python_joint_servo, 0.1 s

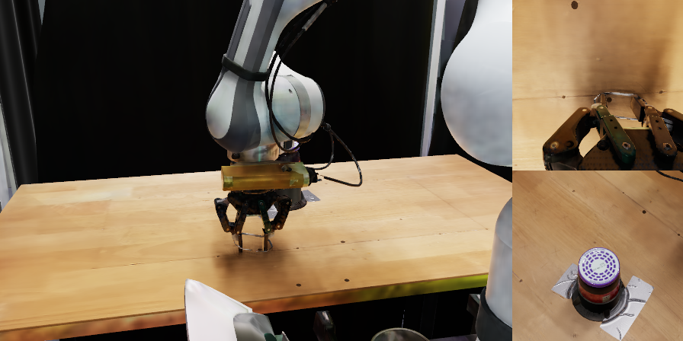R joints 17 25 6 -136 -7 162 28, 454 205 12, 0 0 -100, 1 100 0, 37. Camera -320 298 435, 93 -12 -34, -13 -99 -1
arm.servo_j([0.291, 0.429, 0.109, -2.368, -0.119, 2.829, 0.496])
arm.gripper.move(0.037)

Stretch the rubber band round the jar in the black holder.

arm.servo_j([0.287, 0.365, 0.114, -2.375, -0.112, 2.773, 0.492])
arm.gripper.move(0.077)
